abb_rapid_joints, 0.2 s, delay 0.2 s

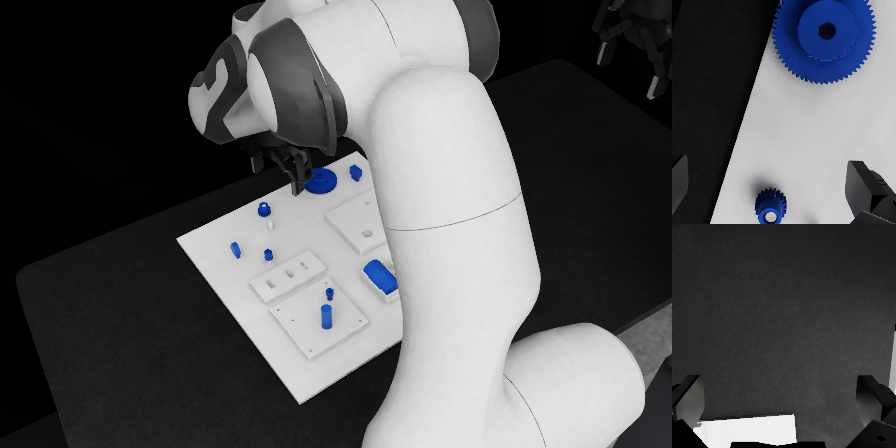R joints 0 -41 -1 -153 0 113 44, 331 -256 307, 0 1 -100, -100 0 0, 85. L joints -4 36 -5 -104 3 141 14, 652 156 56, 3 -2 -100, -93 -36 -2, 85. Camera -178 507 884, 60 -34 -73, -51 -86 -2
T_ROB_R: MoveAbsJ [-0.3,-40.8,-1.1,-153.2,-0.3,112.6,44.1], vmax, fine, tool0;
T_ROB_R: g_MoveTo 84.9;
T_ROB_L: MoveAbsJ [-3.7,35.9,-4.6,-104.0,2.8,141.3,14.3], vmax, fine, tool0;
T_ROB_L: g_MoveTo 84.7;

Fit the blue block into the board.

T_ROB_L: MoveAbsJ [-7.2,36.9,-5.5,-101.0,4.7,137.9,18.1], vmax, fine, tool0;
T_ROB_L: g_MoveTo 84.8;
